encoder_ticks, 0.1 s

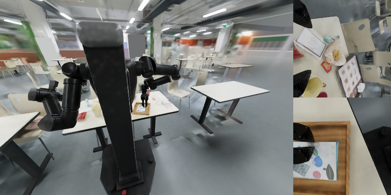R joints -42 -76 82 -127 42 -9 65, 234 -267 48, -1 0 -100, 36 93 0, 9. L joints 33 8 60 -141 1 44 -76, 268 443 242, 75 -30 -58, -39 -92 -2, 92. Camera -675 -53 708, 84 -22 -49, -25 -97 0
1566,1181,2981,598,2529,1943,2790,9,2426,2134,2736,443,2055,2552,1181,92

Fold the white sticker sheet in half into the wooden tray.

1569,1183,2984,606,2535,1940,2783,0,2426,2134,2736,443,2055,2552,1181,92
